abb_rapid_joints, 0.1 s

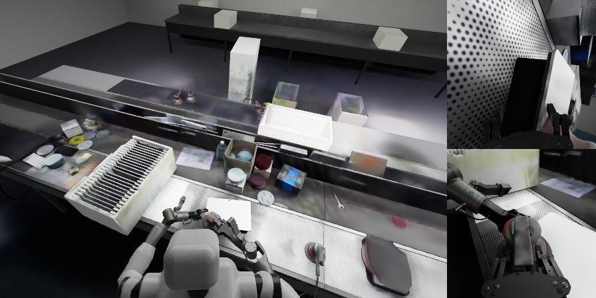R joints -22 38 -19 -120 24 10 12, 370 -62 148, 69 68 -25, 70 -72 -3, 39. L joints -17 24 26 -87 -121 42 39, 466 25 64, 35 -73 -59, 23 -54 81, 72. Camera -123 -56 1286, 70 -4 -72, -2 -100 3
T_ROB_R: MoveAbsJ [-21.8,37.7,-18.9,-119.7,23.6,9.8,12.1], vmax, fine, tool0;
T_ROB_R: g_MoveTo 39.2;
T_ROB_L: MoveAbsJ [-17.5,24.1,26.3,-86.9,-120.7,42.2,38.8], vmax, fine, tool0;
T_ROB_L: g_MoveTo 72.4;

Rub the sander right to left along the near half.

T_ROB_R: MoveAbsJ [-22.3,37.7,-18.6,-120.4,23.4,9.8,11.5], vmax, fine, tool0;
T_ROB_R: g_MoveTo 0.0;
T_ROB_L: MoveAbsJ [-16.6,24.5,27.4,-86.1,-119.7,42.2,39.9], vmax, fine, tool0;
